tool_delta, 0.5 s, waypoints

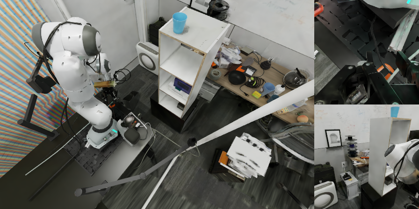R -351 961 514, 9 74 -67, -99 2 -11, 42. Camera 849, 0 89 46, 100 0 0

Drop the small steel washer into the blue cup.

R472577512558510439489
